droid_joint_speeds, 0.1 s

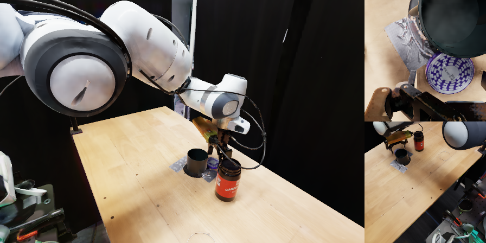R joints 1 62 9 -62 -7 119 23, 741 89 17, -9 3 -100, 26 97 1, 84. Camera 307 -316 487, 49 74 -46, 84 -54 4

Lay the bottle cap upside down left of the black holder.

[0.00, -0.02, 0.00, -0.07, 0.00, 0.06, 0.01, 0.00]
